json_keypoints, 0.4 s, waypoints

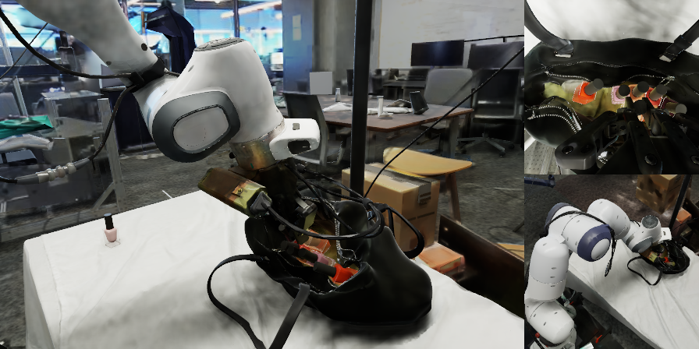R 677 -24 121, 37 0 -93, -4 100 -1, 17. Camera 319 -477 421, 51 80 -31, 84 -55 -4
{"arm": {"points": [632.4, -23.6, 232.6, 677.8, -42.0, 121.4, 676.4, -5.1, 120.9]}}

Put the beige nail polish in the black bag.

{"arm": {"points": [646.7, -26.5, 227.2, 689.2, -35.6, 114.9, 688.7, -15.6, 114.9]}}
